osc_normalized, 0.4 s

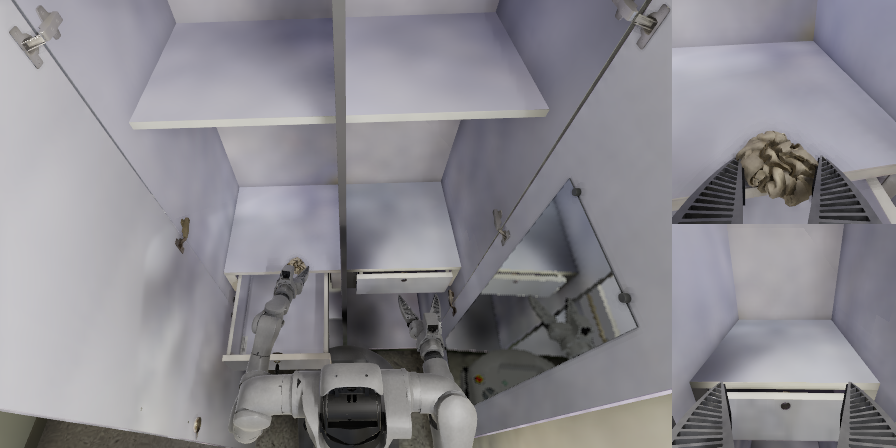R 363 -254 163, 94 1 -34, 1 -100 1, 119. L 566 206 17, 81 -13 -57, -16 -99 -1, 76. Camera -144 10 1375, 57 2 -82, -1 -100 -3

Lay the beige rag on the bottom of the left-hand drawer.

[0.000, 0.000, 0.000, 0.000, 0.000, 0.000, -0.99, -0.005, 0.001, 0.003, 0.002, -0.007, -0.005, 0.30]
